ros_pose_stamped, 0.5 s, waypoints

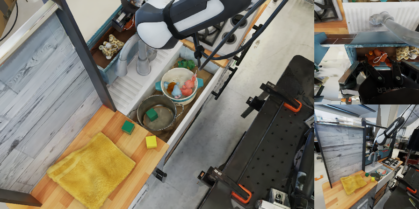R 795 -70 265, 37 0 -93, -4 100 -2, 59. Camera 401 295 948, 22 -28 -93, -79 -61 0
pose: {position: {x: 0.7953, y: -0.0704, z: 0.2645}, orientation: {x: -0.022, y: 0.982, z: -0.004, w: 0.189}}
gripper: {position: 0.0591}

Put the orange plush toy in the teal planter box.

pose: {position: {x: 0.8019, y: -0.0757, z: 0.2623}, orientation: {x: -0.027, y: 0.982, z: -0.006, w: 0.187}}
gripper: {position: 0.0191}
